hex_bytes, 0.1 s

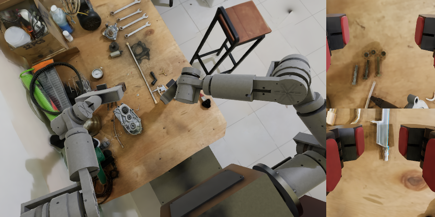R 47 1013 268, -10 99 11, 71 0 71, 62. L -275 970 290, -6 90 44, 99 -1 16, 106. Camera 1056, 1 98 18, 100 -1 0

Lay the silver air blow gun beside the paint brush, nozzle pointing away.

80E8027F680080080086D800800800800800800000
